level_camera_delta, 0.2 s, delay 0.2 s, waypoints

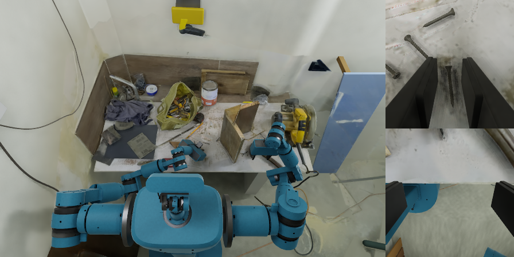R 370 1163 540, -2 100 -1, 100 2 0, 72. L 51 1270 639, 43 80 43, 70 1 -71, 20. Camera 1294, 0 85 53, 100 0 0

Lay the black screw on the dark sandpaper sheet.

R500500500500500500500 L500506500500500500501
